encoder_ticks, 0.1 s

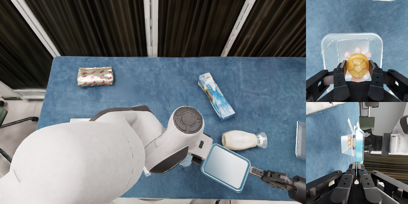R joints -42 26 -22 -146 54 87 47, 251 -353 111, 42 89 -17, 7 15 99, 2. L joints -32 19 -14 -138 9 156 17, 337 -110 52, -1 0 -100, -90 43 1, 42. Camera 181 -35 855, 39 1 -92, -1 -100 -2
1574,2348,1796,382,2664,3034,2580,2,1685,2266,1893,476,2155,3824,2247,42

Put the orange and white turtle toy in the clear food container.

1574,2348,1796,382,2664,3034,2580,0,1669,2292,1907,498,2168,3832,2223,57
